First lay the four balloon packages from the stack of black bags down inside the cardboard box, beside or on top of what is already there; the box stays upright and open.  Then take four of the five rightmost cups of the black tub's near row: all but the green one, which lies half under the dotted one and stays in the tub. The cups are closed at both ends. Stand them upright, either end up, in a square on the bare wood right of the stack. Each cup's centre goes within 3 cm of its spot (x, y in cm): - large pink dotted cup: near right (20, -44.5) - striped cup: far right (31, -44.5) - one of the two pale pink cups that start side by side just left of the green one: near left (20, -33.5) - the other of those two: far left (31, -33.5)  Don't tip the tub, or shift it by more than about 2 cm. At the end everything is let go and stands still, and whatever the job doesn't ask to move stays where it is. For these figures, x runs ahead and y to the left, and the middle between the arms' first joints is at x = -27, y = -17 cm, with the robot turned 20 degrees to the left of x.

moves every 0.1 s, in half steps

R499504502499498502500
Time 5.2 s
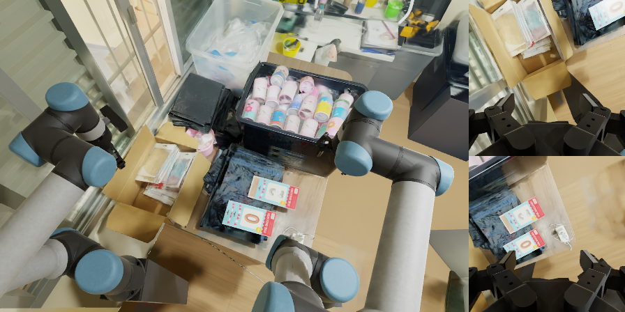C560 R576690350499600502572502430085 L401688354498600501573502431085

R499518507498494506500
R498540516493488512500
R495564522491482518500
R490584525487476526500
R487602526490472533500
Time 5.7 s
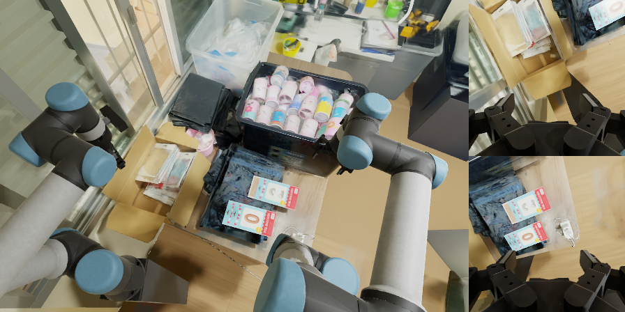C560 R575702354486599496579508440085 L401688354498600501573502431085

R485616526489468540500
R481626524493468545500
R476630517494468549500
R470634512498470554500
R463632504504472557500
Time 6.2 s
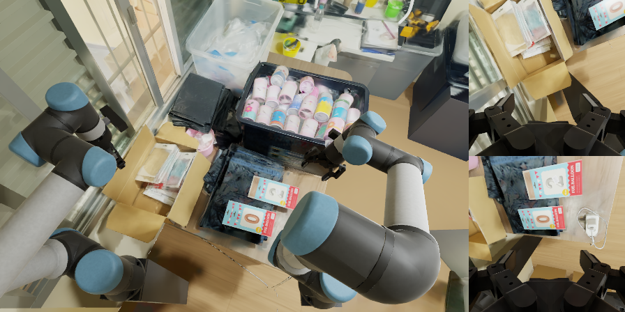C560 R570730360454587485584537460085 L401688354498600501573502431085

R459630501509476560500
R455622495514480560500
R453614491517484559500
R450602486522490556500
R448592485523496554500
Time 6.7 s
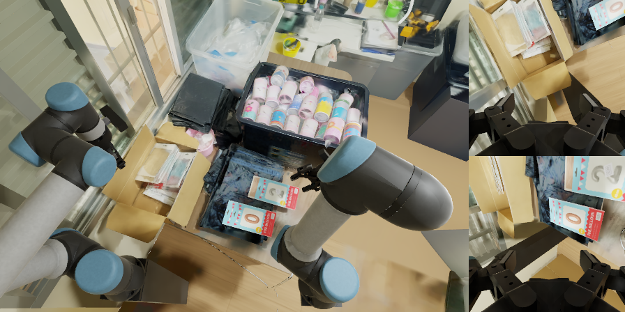C560 R561755359422560486562575478085 L401688354498600501573502431085

R448580485524502550500
R451570484524506544500
R456558485524508537500
R460548486522510533500
R464536487519510528500
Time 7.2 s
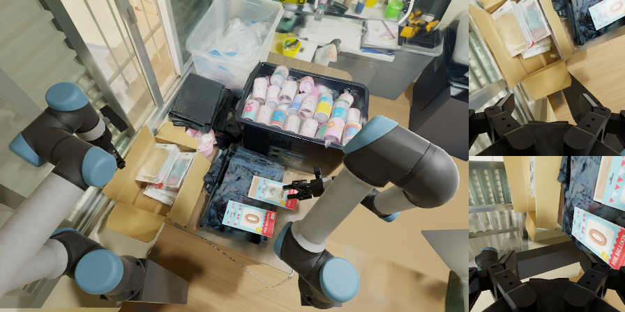C560 R551770357406535500535594493085 L401688354498600501573502431085

R470528489515510522500
R477518490512508514500
R485512493507506508500
R492504494
R495500496
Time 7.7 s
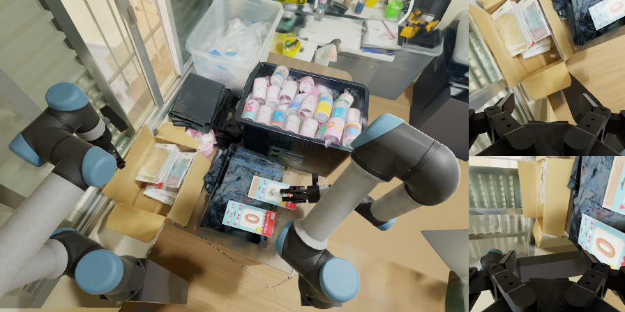C560 R548773356404527506527596499085 L401688354498600501573502431085

R495498496
R495500496
R495500496
hold
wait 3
R511506509
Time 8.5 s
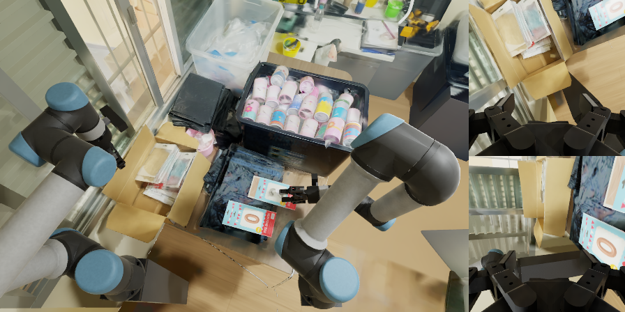C560 R547773355404526506526596498085 L401688354498600501573502431085

R539528531
R580558560
R615590583500502500500
R633614592
R640632590
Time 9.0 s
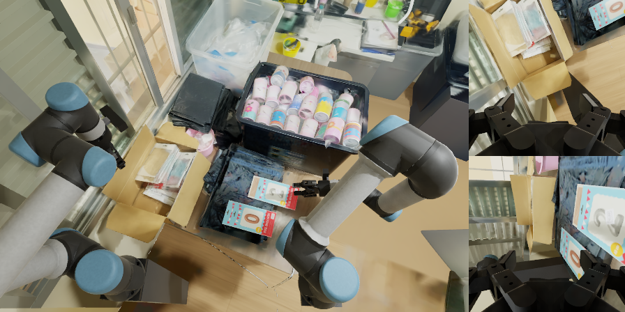C560 R568790371404526508526596498085 L401688354498600501573502431085

R632638578500502500500
R614630562
R589610545
R559572526
R527534511
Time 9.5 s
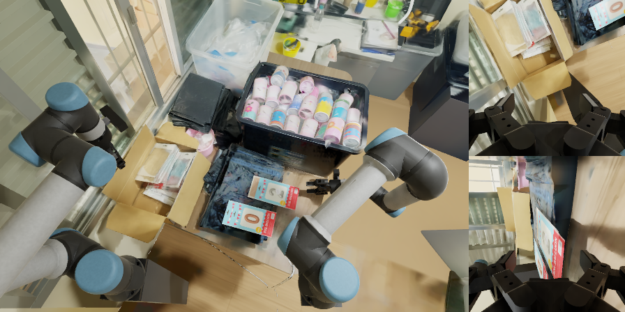C560 R589814383404526508526597498085 L401688354498600501573502431085

R507508501
hold
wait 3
R459514506500492500500
R382536511500476500500
R349544511500470500500
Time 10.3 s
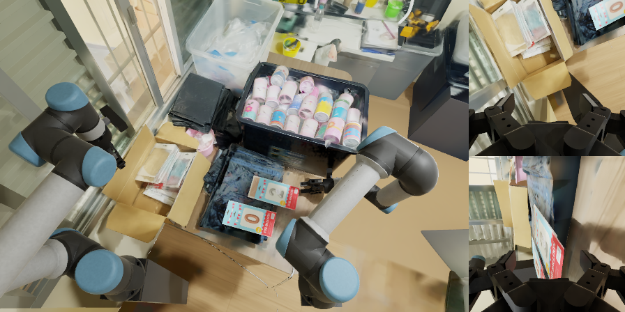C560 R578818384403526500526597500085 L401688354498600501573502431085

R399528505500480500500
R469508501
hold
hold
hold
R502498501500500500460
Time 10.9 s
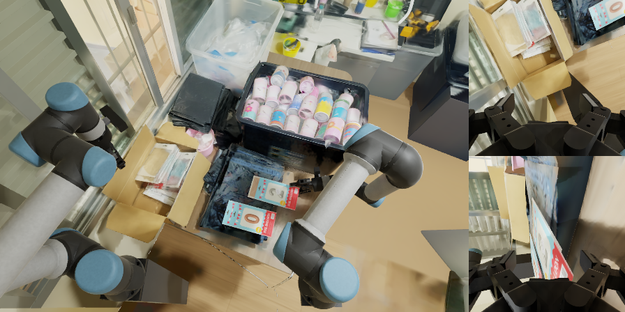C560 R570820384404526495526597501083 L401688354498600501573502431085

R502494501500500500460
R502494501500500500460
R502496501500500500460
R500498500500500500460
R500498500500500500460
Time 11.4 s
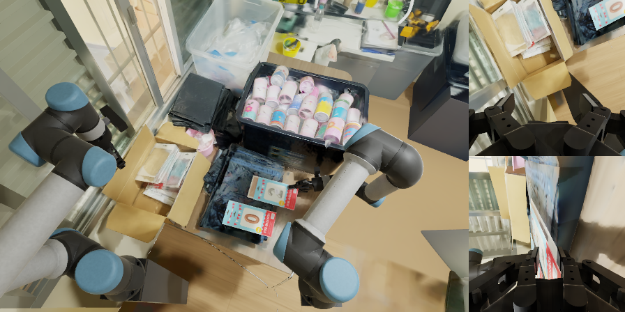C560 R570820384404526495526597501017 L401688354498600501573502431085

R500498500500500500476
R502498501500500500490
R502498501500500500491
R502498501500500500491
L503502502
L510508513500502500500
L525516527501506498500
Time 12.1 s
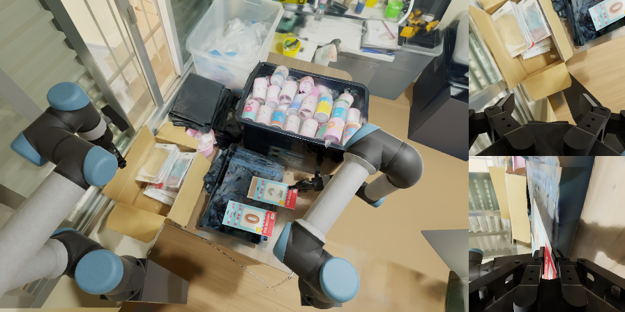C560 R570820384404526495526597501009 L402689355498600501572502431085

L538526543502510497500
L553536555502512497500
L566548565504514495500
L578558572504518495500
L587570577505522494500
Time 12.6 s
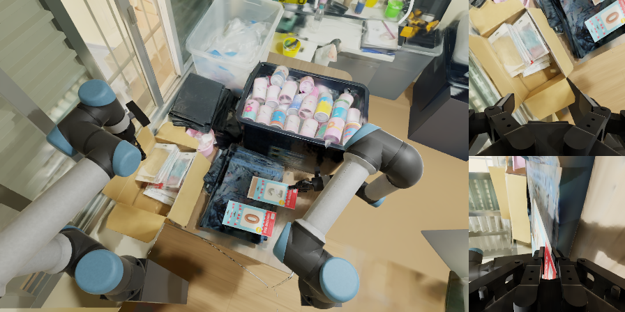C560 R570819384404526495526597501009 L416699369502600504564502423085

L597580577504524495500
L604594575505524494500
L612604571505526494500
L616614566506528492500
L621622557506528492500
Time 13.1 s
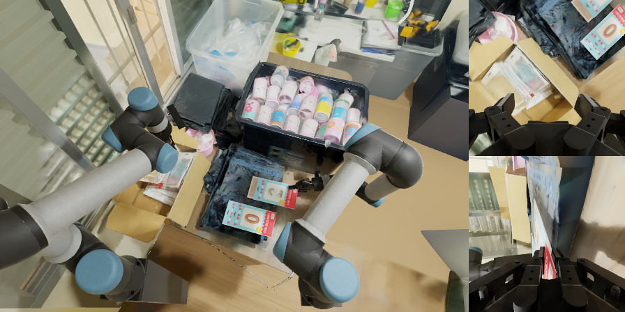C560 R570819384404526495526597501009 L440721386509599507548503412085

L621632547506530492500
L621640534506530492500
L616646520506532492500
L612648507506532492500
L605650493507532491500
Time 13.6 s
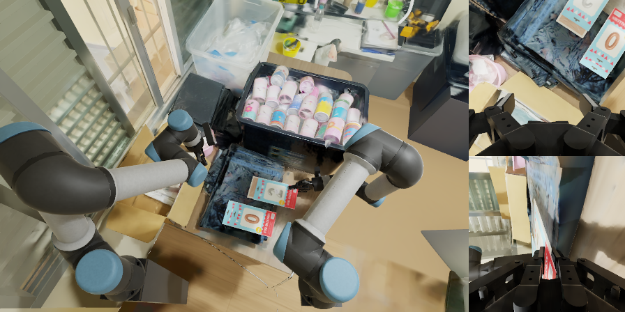C560 R570819384404526495526597501009 L467753392517598510525505403085

L596648482507532491500
L585646470507532491500
L574642461508532493500
L563638453508530493500
L553630445506528492500
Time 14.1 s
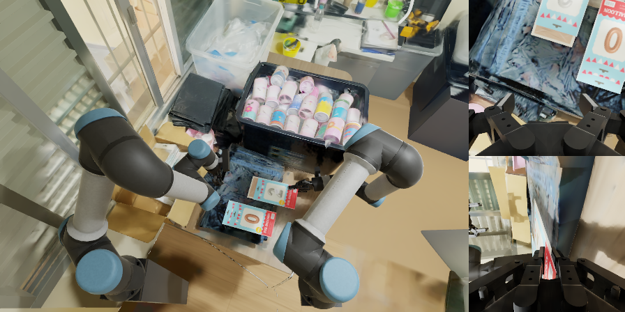C560 R570819384404526495526597501009 L485785384527596511502511401085

L544620441506526492500
L533610439505526494500
L524600440505524494500
L516590441505522494500
L512578443505520494500
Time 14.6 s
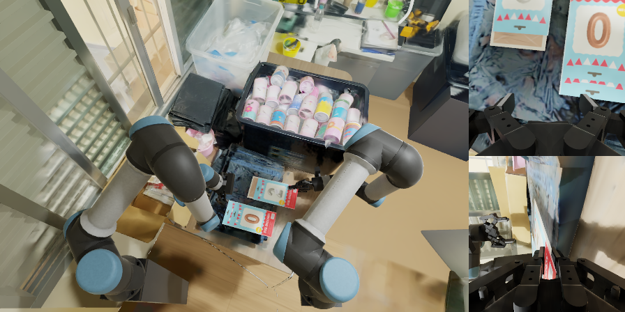C560 R570819384404526495526597501009 L491808371534594509484516403085

L505566448505518497500
L502554456502516497500
L498542463502512497500
L498530473502508497500
L499518482
